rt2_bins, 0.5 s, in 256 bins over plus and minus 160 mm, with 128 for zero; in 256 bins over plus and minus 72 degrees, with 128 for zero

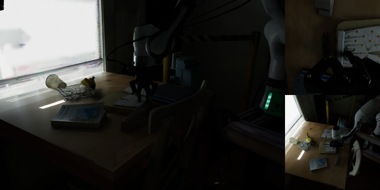R 421 426 46, 0 -1 -100, 89 45 0, 38. Camera -438 1104 449, 75 -58 -33, -62 -79 0

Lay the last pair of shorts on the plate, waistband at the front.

0 128 128 128 128 128 128 255
